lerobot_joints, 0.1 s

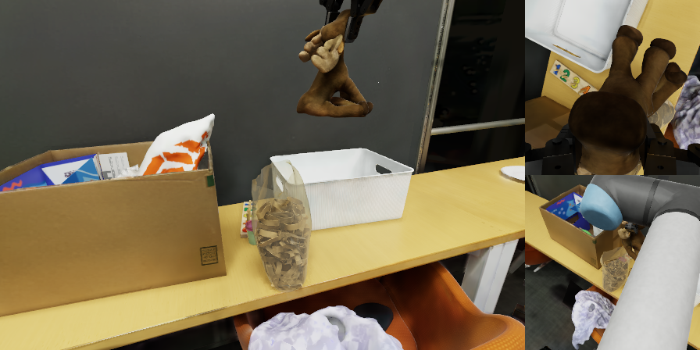R joints -186 -88 84 -106 -93 83, 591 57 502, 34 -9 -94, -94 -1 -34, 37. Camera 248 447 420, 79 -50 -34, -55 -84 -4
{"j1.pos": -186.4, "j2.pos": -88.4, "j3.pos": 84.4, "j4.pos": -106.1, "j5.pos": -92.8, "j6.pos": 83.4, "grip.pos": 43}

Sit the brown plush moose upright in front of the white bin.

{"j1.pos": -188.9, "j2.pos": -85.1, "j3.pos": 93.2, "j4.pos": -118.0, "j5.pos": -92.0, "j6.pos": 81.1, "grip.pos": 0}
